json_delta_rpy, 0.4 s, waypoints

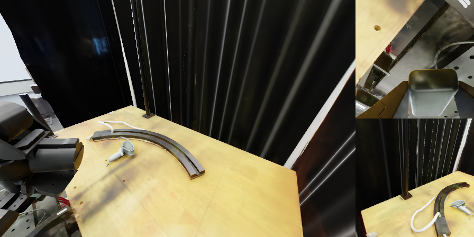R 212 -66 112, -13 39 -91, -78 -61 -15, 29. Camera 325 -460 421, 66 57 -49, 65 -76 -2

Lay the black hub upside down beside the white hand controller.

{"arm": {"position": {"x": 110.3, "y": -32.4, "z": -3.5}, "rotation": {"roll": -24.5, "pitch": -31.2, "yaw": 19.1}, "grip": 0.27}}
